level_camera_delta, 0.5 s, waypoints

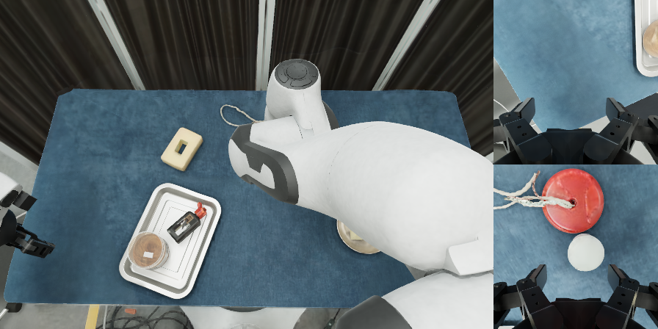R 70 773 334, -1 100 1, 94 1 -34, 73. L -455 709 117, 0 100 0, 88 0 -47, 85. Camera 859, -1 93 37, 100 1 0

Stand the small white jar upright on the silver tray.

R516502508498494499501 L500500500500500500501
